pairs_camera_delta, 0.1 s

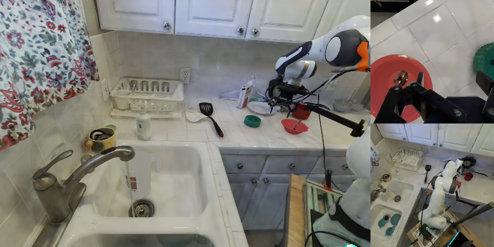R 553 -45 1070, -22 94 28, -88 -31 37, 88. Camera 569, 6 -85 -51

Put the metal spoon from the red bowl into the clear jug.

position x=+82 y=-5 z=+23 rotation rx=-2.3 ry=+8.1 rz=+5.3
